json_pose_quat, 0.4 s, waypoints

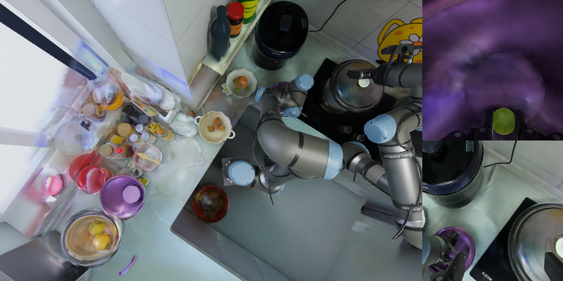R 378 -272 428, 48 0 -88, 0 -100 0, 88. L 412 -83 31, 6 4 -100, -81 59 -2, 25. Camera 79 353 1202, 10 -1 -100, -9 -100 0
{"right": {"position": [0.378, -0.272, 0.428], "rotation": [0.001, 0.969, 0.003, 0.246], "gripper": 0.088}, "left": {"position": [0.412, -0.083, 0.031], "rotation": [0.033, -0.455, 0.890, 0.003], "gripper": 0.025}}

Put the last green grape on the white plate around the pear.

{"left": {"position": [0.411, -0.083, 0.102], "rotation": [0.033, -0.440, 0.897, 0.002]}}
